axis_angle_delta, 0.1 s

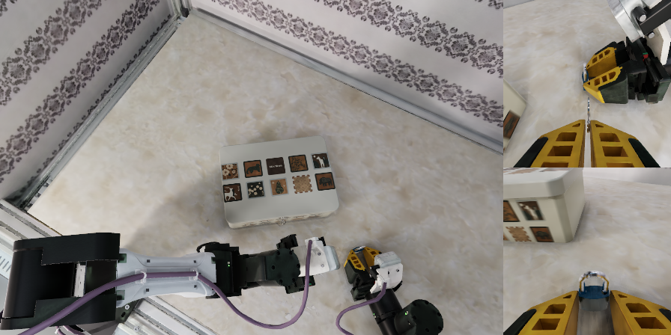R 337 -168 19, 68 64 -35, 67 -74 -4, 23. L 279 -95 68, 56 -67 -49, -75 -66 5, 1. Camera 164 12 752, 30 16 -94, 49 -87 1

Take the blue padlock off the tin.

right position: -1.0 -0.2 -0.1; rotation: -0.04 -0.84 0.53 3.9; gripper: 1.6
left position: 3.5 -3.3 1.3; rotation: -0.42 -0.90 -0.07 7.0; gripper: 0.0
